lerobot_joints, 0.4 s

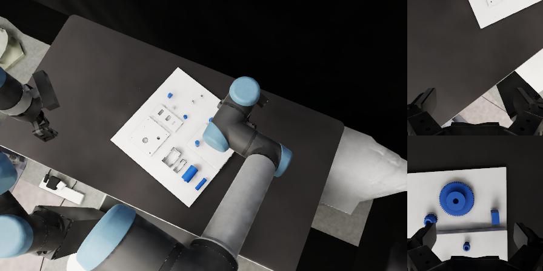R joints -190 -70 104 -123 -90 11, 587 -215 115, 0 0 -100, -35 -94 0, 85. L joints -203 -116 115 -89 -90 18, 334 254 316, -1 1 -100, -66 -75 0, 85. Camera 269 -231 1130, 22 9 -97, 39 -92 0
{"right_j1.pos": -189.7, "right_j2.pos": -70.2, "right_j3.pos": 103.6, "right_j4.pos": -123.4, "right_j5.pos": -90.1, "right_j6.pos": 10.8, "right_grip.pos": 100, "left_j1.pos": -203.2, "left_j2.pos": -115.7, "left_j3.pos": 115.0, "left_j4.pos": -88.7, "left_j5.pos": -89.8, "left_j6.pos": 18.4, "left_grip.pos": 100}

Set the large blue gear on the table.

{"right_j1.pos": -187.1, "right_j2.pos": -62.0, "right_j3.pos": 101.5, "right_j4.pos": -129.6, "right_j5.pos": -90.0, "right_j6.pos": 9.9, "right_grip.pos": 100, "left_j1.pos": -203.2, "left_j2.pos": -115.7, "left_j3.pos": 115.0, "left_j4.pos": -88.7, "left_j5.pos": -89.8, "left_j6.pos": 18.4, "left_grip.pos": 100}
